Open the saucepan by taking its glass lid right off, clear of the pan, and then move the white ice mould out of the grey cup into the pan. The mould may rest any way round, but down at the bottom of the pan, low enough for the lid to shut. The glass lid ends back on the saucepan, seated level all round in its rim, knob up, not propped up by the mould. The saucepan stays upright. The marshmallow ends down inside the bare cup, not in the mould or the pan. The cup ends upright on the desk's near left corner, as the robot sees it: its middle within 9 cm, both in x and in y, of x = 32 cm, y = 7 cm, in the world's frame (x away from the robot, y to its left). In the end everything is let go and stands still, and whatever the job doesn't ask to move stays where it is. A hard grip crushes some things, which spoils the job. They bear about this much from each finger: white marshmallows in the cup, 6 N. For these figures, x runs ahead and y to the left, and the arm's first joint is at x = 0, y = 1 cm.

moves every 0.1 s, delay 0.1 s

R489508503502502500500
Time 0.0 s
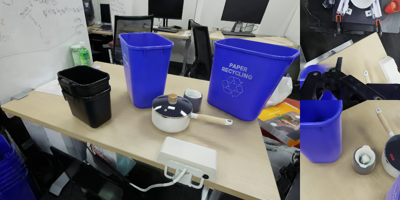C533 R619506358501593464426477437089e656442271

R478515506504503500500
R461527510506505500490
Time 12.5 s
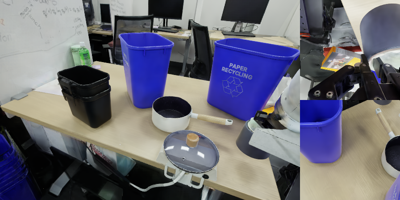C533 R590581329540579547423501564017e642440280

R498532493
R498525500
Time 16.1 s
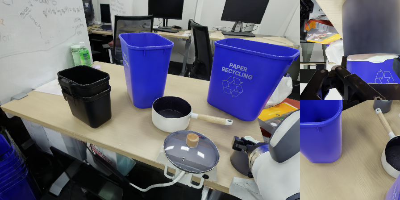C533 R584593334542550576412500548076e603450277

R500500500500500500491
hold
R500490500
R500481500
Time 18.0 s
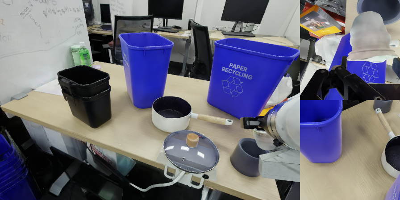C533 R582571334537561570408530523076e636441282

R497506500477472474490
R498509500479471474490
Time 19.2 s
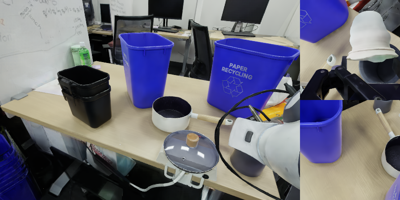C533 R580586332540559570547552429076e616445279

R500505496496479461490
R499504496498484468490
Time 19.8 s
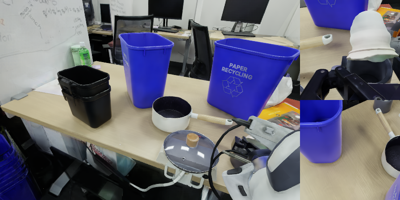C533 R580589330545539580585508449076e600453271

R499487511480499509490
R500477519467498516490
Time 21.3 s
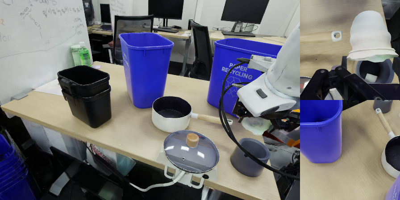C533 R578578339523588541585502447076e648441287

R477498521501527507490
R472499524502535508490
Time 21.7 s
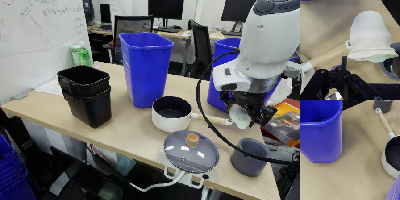C533 R569577348528591532553513416076e634441288

R469498527501540510490
R468498529501539510490
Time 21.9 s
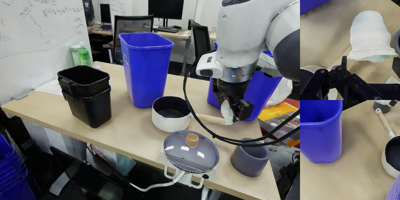C533 R563576354529592524524517405076e624443289

R466498530501539510490
R465498530501539510490
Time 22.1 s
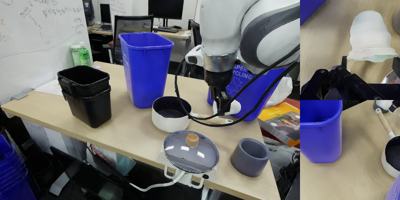C533 R556576360528595517493520402076e616445290

R463498531500540511490
R463499531500539511490
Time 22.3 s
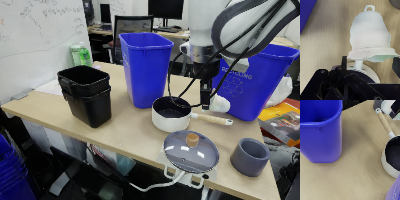C533 R549575367524597510463519409076e609449292

R462500532500539511490
R461500533501539511490
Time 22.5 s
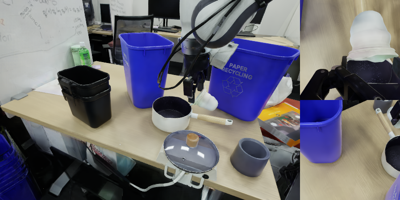C533 R541575374517598505436515425076e602453295

R463500531500536511490
R466500529500534511490
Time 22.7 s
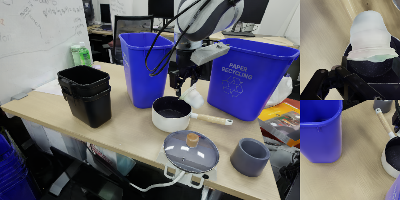C533 R533575381510600502416509446076e597457298

R474500522500526508490
R480501516500517505490
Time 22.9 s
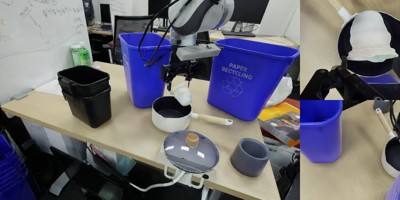C533 R527575387502600501405503468076e593460300

R490502506499509502490
R497501502
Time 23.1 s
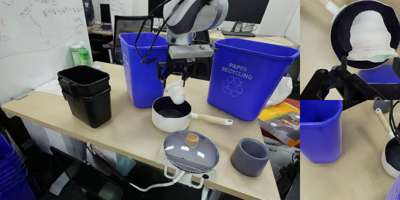C533 R523575390500600501403500478076e592462302

hold
hold
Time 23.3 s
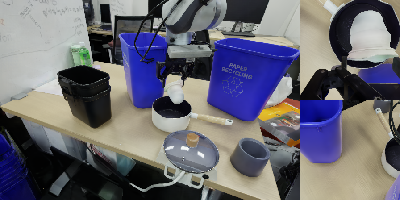C533 R523575390500600501402500479076e591463302

hold
R499514499
R500528499
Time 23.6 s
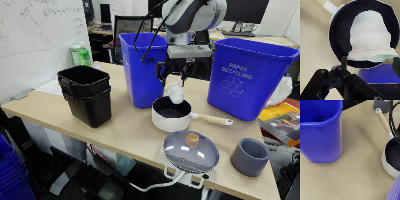C533 R523575390500600500402500479076e591463302

R500544501
R499548501
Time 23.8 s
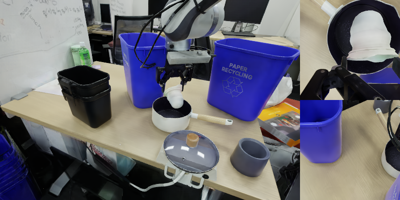C533 R523582389500600500402500479076e589466303

R499540501
R499531501
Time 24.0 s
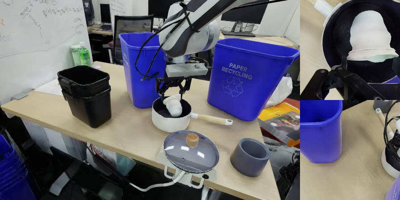C533 R523592389500600500402500479076e586470305

R499521501
R498517501
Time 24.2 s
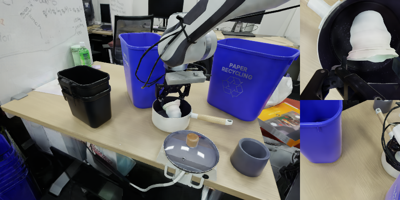C533 R524598389500600500402500479076e584472306

R499509501501499501514
R499503501501499501511
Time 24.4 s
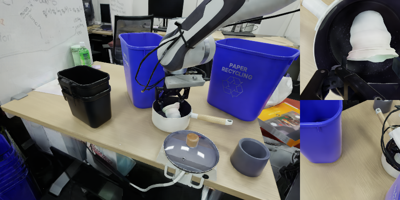C533 R523601389500600500402500479076e583474307

R500500500500500500511
hold
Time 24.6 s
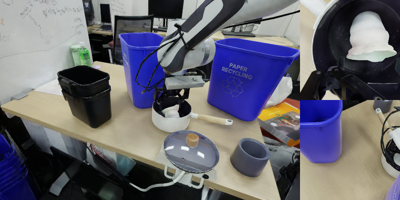C533 R523601389499600501402499478085e583474307

hold
hold
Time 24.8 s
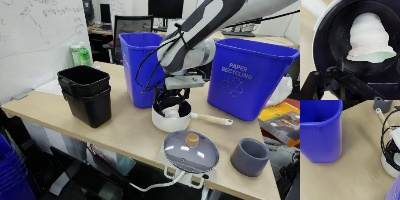C533 R523601389499600500402499478087e583474307

hold
R500486501
R500472501
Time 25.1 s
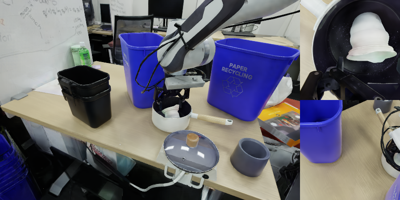C533 R523601389499600501402499478087e583473307

R502456492
R505452485
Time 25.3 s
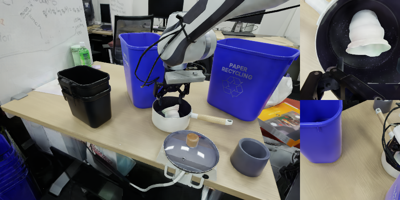C533 R523594390499600501402499478087e585470305

R509468462502500500485
R512484445503500501485
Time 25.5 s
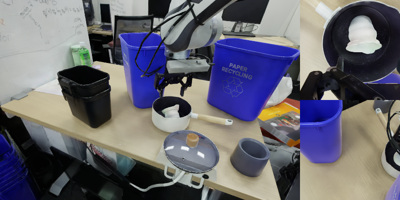C533 R523584386499600501402499478086e590464301

R515496433504500501476
R515493436504501501486
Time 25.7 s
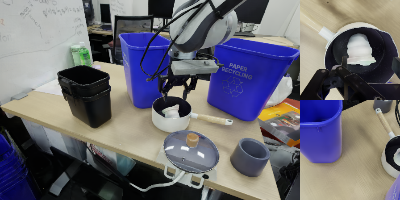C533 R525582373498600503402499478073e595457295

R515487439503501500489
R514484438503500501500
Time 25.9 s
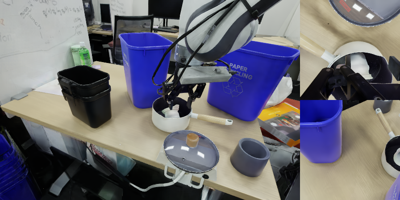C533 R528580360497600505402499479062e603451289

R513485440503500501500
R514487444503500501500
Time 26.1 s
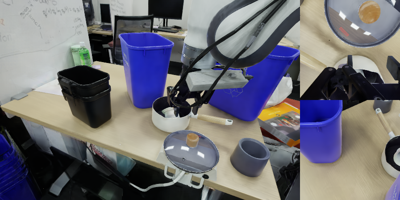C533 R530577347497600507402498479060e612447286

R510503464
R505518481
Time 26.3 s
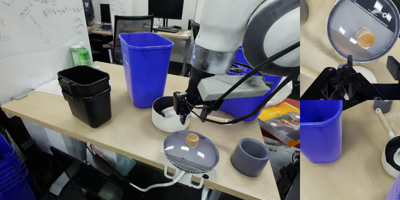C533 R532575336496600508402498479060e619444285

R502518497
R499507497
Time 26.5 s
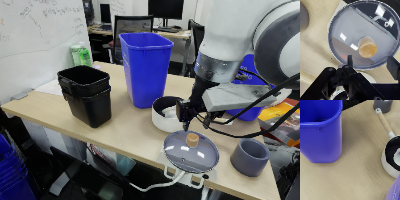C533 R533579333497599509402499479060e620444285

R500496498
R502498499
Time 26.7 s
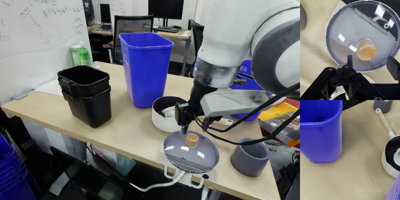C533 R532580333496599510402498479060e618444285

hold
hold
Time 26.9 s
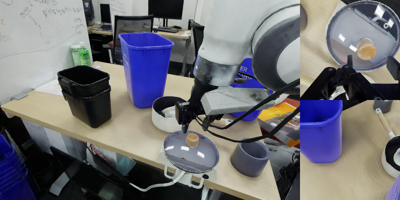C533 R533579333496599509402498479060e619444285

hold
hold
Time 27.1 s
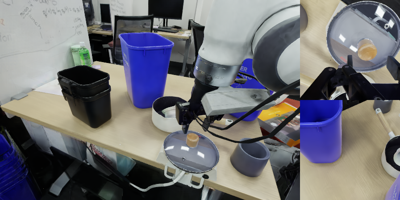C533 R533579333496600509402498479060e618444285

hold
R500513499
R500525498
R498530499
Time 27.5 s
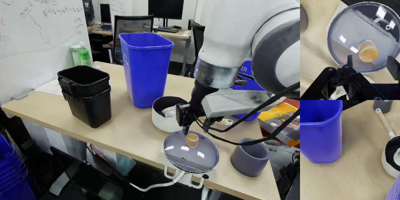C533 R533582333497600509402499479060e616445284

R497524499
R498509500500500501462
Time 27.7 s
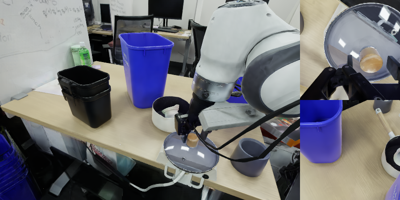C533 R533589332497599510402499479060e611447283

R499502500500500501462
R500499500500500501465
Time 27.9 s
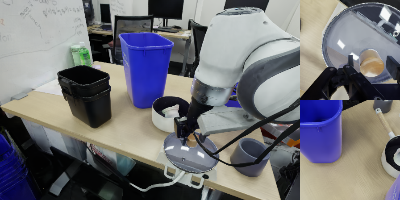C533 R533590332496599510402499478053e609448283

R500499500500500500474
R500499500500500500484
